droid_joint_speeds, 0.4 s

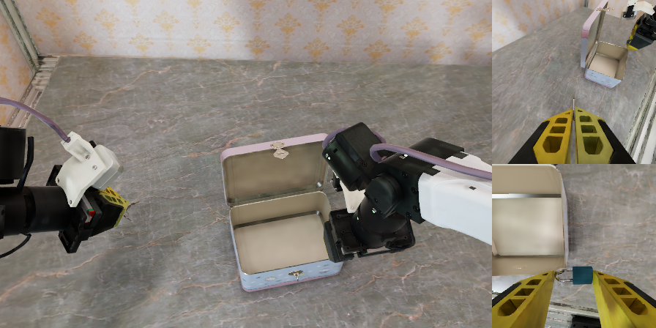R joints 35 83 57 -53 4 20, 233 -154 86, 18 4 -98, 26 -97 1, 47. L joints -1 49 38 -37 34 32, 232 195 170, 51 -60 -62, -76 -65 0, 0. Camera -98 -19 697, 62 6 -78, 7 -100 -2

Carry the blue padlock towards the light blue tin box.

[-0.01, 0.02, 0.00, 0.02, 0.00, -0.01, 0.51, 0.00, 0.00, 0.00, 0.00, 0.00, 0.00, 1.00]
